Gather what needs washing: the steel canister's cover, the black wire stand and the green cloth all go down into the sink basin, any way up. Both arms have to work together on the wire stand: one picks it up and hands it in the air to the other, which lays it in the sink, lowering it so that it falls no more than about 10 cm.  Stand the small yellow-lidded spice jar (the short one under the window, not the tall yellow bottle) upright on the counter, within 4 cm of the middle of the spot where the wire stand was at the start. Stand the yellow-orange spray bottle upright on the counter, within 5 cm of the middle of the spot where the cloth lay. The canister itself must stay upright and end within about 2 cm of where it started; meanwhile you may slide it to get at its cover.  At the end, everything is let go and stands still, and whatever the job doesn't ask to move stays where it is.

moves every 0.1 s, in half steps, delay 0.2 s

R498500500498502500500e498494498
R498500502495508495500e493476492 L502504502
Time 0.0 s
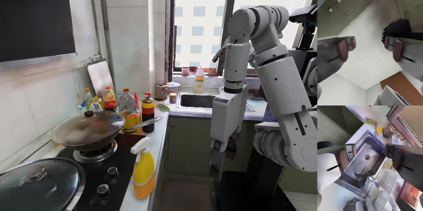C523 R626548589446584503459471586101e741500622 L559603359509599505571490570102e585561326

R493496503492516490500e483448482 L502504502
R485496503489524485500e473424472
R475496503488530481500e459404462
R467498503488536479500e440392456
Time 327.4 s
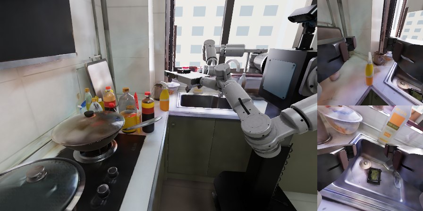C523 R582607604504553585596474512101e600512580 L526555536447500585585501553102e581566361

hold
hold
hold
hold
hold
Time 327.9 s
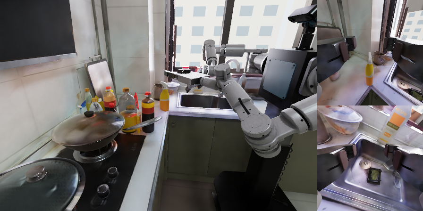C523 R582607604504553585596474512101e600512580 L526555536447500585585501553101e581566361

hold
hold
hold
hold
hold
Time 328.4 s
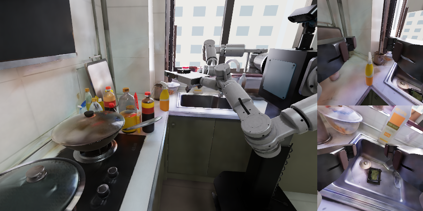C523 R582607604504553585596474512101e600512580 L526555536447500585585501553101e581566361

hold
hold
hold
hold
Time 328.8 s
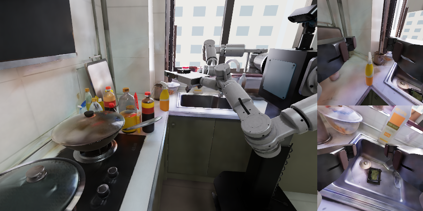C523 R582607604504553585596474512101e600512580 L526555536447500585585501553101e581566361

hold
hold
hold
hold
hold
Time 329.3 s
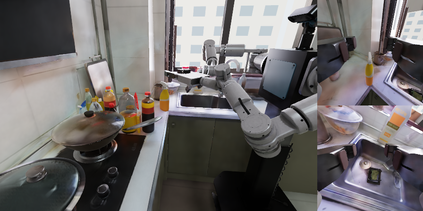C523 R582607604504553585596474512101e600512580 L526555536447500585585501553101e581566361

hold
hold
hold
hold
hold
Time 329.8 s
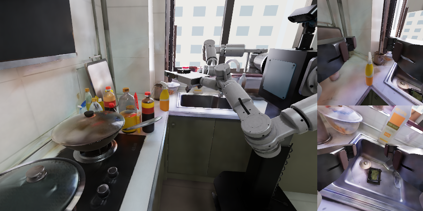C523 R582607604504553585596474512101e600512580 L526555536447500585585501553101e581566361

hold
hold
hold
hold
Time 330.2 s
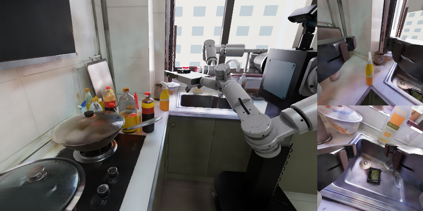C523 R582607604504553585596474512101e600512580 L526555536447500585585501553101e581566361

hold
hold
hold
hold
hold
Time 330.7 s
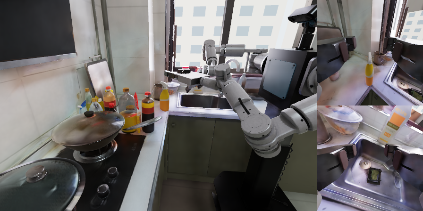C523 R582607604504553585596474512101e600512580 L526555536447500585585501553101e581566361

hold
hold
hold
hold
hold
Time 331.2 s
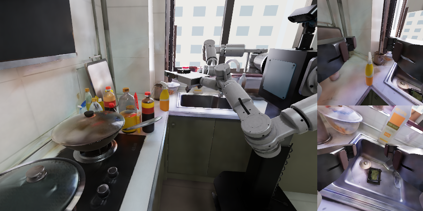C523 R582607604504553585596474512101e600512580 L526555536447500585585501553101e581566361

hold
hold
hold
hold
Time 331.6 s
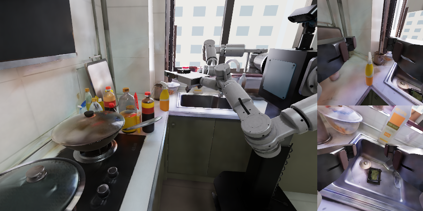C523 R582607604504553585596474512101e600512580 L526555536447500585585501553101e581566361

hold
hold
hold
hold
hold
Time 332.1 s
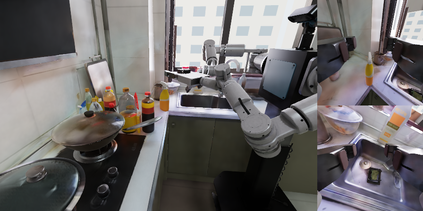C523 R582607604504553585596474512101e600512580 L526555536447500585585501553101e581566361

hold
hold
hold
hold
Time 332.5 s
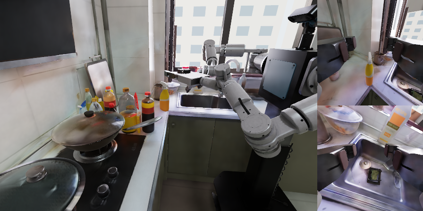C523 R582607604504553585596474512101e600512580 L526555536447500585585501553101e581566361

hold
hold
hold
hold
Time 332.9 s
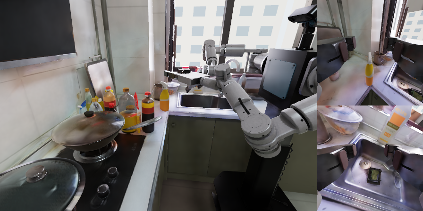C523 R582607604504553585596474512101e600512580 L526555536447500585585501553101e581566361

hold
hold
hold
hold
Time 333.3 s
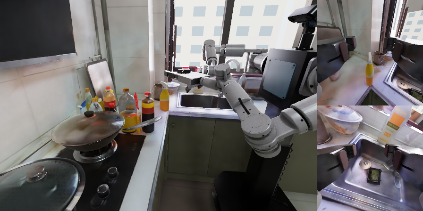C523 R582607604504553585596474512101e600512580 L526555536447500585585501553101e581566361

hold
hold
hold
hold
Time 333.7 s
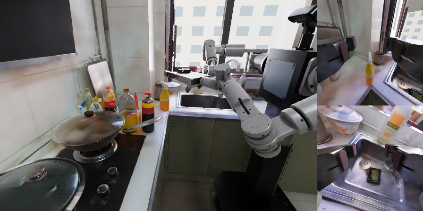C523 R582607604504553585596474512101e600512580 L526555536447500585585501553101e581566361

hold
hold
hold
hold
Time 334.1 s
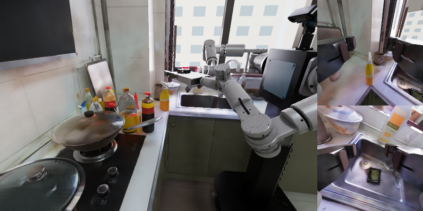C523 R582607604504553585596474512101e600512580 L526555536447500585585501553101e581566361

hold
hold
hold
hold
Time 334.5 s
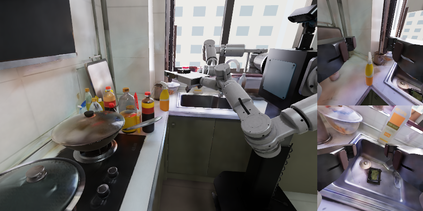C523 R582607604504553585596474512101e600512580 L526555536447500585585501553102e581566361

hold
hold
hold
hold
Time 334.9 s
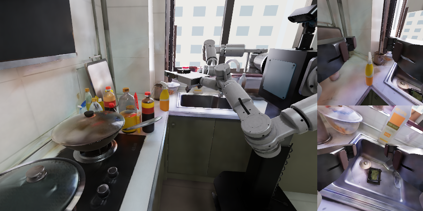C523 R582607604504553585596474512101e600512580 L526555536447500585585501553101e581566361

hold
hold
hold
hold
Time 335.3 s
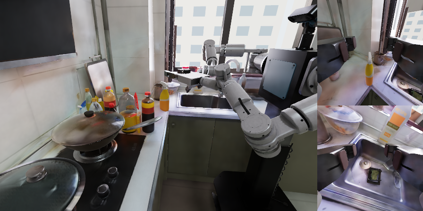C523 R582607604504553585596474512101e600512580 L526555536447500585585501553101e581566361

hold
hold
hold
hold
